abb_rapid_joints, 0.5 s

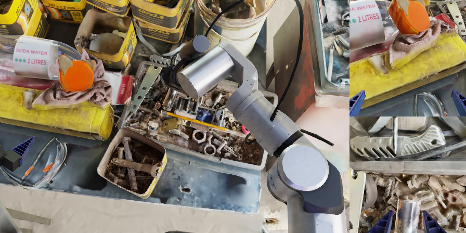R joints -99 -20 75 -44 -92 62 -33, 547 59 42, 32 27 -91, -13 -93 -33, 37. L joints 45 67 58 -123 109 51 118, 344 406 174, 75 -33 -58, -41 -91 -1, 103. Camera 130 13 949, 34 4 -94, 12 -99 0
T_ROB_R: MoveAbsJ [-99.0,-20.2,74.9,-44.2,-92.3,62.4,-33.5], vmax, fine, tool0;
T_ROB_R: g_MoveTo 37.4;
T_ROB_L: MoveAbsJ [44.6,66.7,58.0,-123.2,109.0,50.8,118.1], vmax, fine, tool0;
T_ROB_L: g_MoveTo 103.4;

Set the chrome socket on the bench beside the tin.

T_ROB_R: MoveAbsJ [-98.8,-19.5,74.9,-43.0,-92.3,62.0,-33.8], vmax, fine, tool0;
T_ROB_R: g_MoveTo 0.0;
